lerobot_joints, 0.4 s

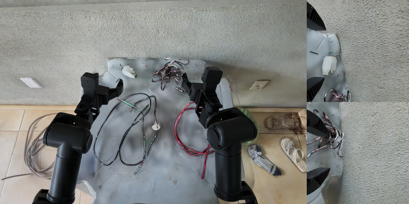R joints -14 -1 6 -117 -21 64 -17, 594 -156 125, 87 8 -48, 3 -99 -12, 69. L joints -10 15 -7 -112 14 47 -4, 602 185 102, 89 -24 -38, -26 -97 0, 94. Camera 156 17 848, 40 -1 -91, 0 -100 1
{"right_j1.pos": -14.0, "right_j2.pos": -0.7, "right_j3.pos": 5.6, "right_j4.pos": -117.0, "right_j5.pos": -20.8, "right_j6.pos": 63.9, "right_j7.pos": -16.5, "right_grip.pos": 73, "left_j1.pos": -9.8, "left_j2.pos": 15.0, "left_j3.pos": -7.0, "left_j4.pos": -111.5, "left_j5.pos": 14.0, "left_j6.pos": 46.6, "left_j7.pos": -3.8, "left_grip.pos": 100}

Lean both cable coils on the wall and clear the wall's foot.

{"right_j1.pos": -25.0, "right_j2.pos": -0.5, "right_j3.pos": 9.9, "right_j4.pos": -104.2, "right_j5.pos": -48.0, "right_j6.pos": 65.2, "right_j7.pos": -45.1, "right_grip.pos": 52, "left_j1.pos": -16.9, "left_j2.pos": 17.8, "left_j3.pos": -12.9, "left_j4.pos": -104.8, "left_j5.pos": 18.4, "left_j6.pos": 50.1, "left_j7.pos": -2.9, "left_grip.pos": 100}
